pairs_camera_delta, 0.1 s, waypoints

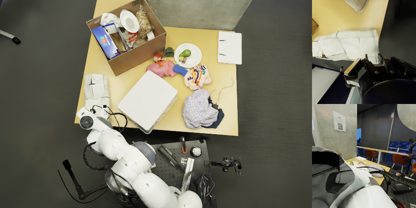R -432 103 1305, -21 2 98, 1 100 -2, 45. Camera 1428, 0 -25 -97

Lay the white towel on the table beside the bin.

position x=+59 y=-28 z=-65 rotation rx=-2.4 ry=-1.4 rz=+17.8 grip=+1
